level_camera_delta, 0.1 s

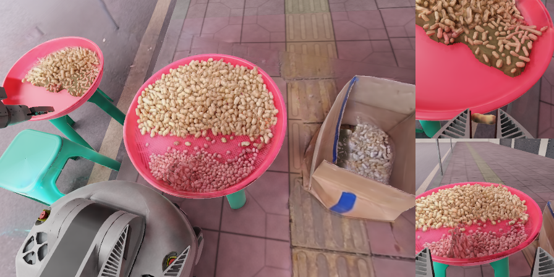R -164 439 15, 27 38 88, 96 -1 -29, 119. L -766 630 514, 2 78 63, 98 -13 13, 30. Camera 1054, -13 88 46, 99 14 0

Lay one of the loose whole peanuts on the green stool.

L388551440488477505497
